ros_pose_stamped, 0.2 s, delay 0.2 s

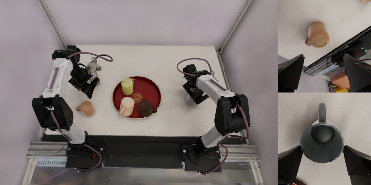R 299 -292 82, 22 -45 -87, -88 -47 2, 87. L 258 310 182, 3 -22 -98, -59 -79 16, 85. Camera -181 16 939, 50 1 -86, 2 -100 0
right_pose: {position: {x: 0.2992, y: -0.2920, z: 0.0823}, orientation: {x: 0.830, y: -0.493, z: 0.218, w: 0.141}}
right_gripper: {position: 0.0866}
left_pose: {position: {x: 0.2583, y: 0.3096, z: 0.1822}, orientation: {x: 0.944, y: -0.310, z: 0.047, w: 0.099}}
left_gripper: {position: 0.0854}

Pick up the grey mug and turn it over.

right_pose: {position: {x: 0.3038, y: -0.3009, z: 0.0597}, orientation: {x: 0.829, y: -0.495, z: 0.220, w: 0.137}}
left_pose: {position: {x: 0.2583, y: 0.3097, z: 0.1823}, orientation: {x: 0.944, y: -0.311, z: 0.047, w: 0.099}}
left_gripper: {position: 0.0866}
